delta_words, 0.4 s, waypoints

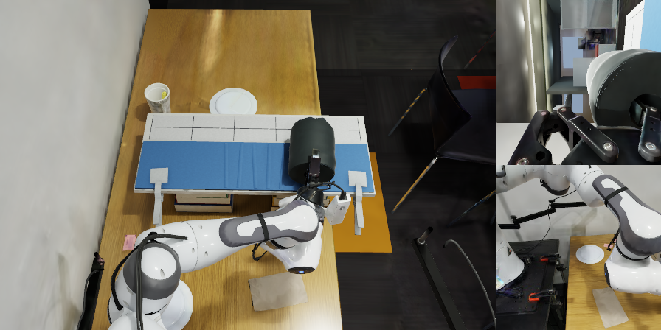R 191 1090 757, 18 -3 98, -1 100 3, 79. Camera 1369, 0 83 56, 100 0 0

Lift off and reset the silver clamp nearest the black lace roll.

R left 7 down 16 near 37 tipnear 2 ccw 1
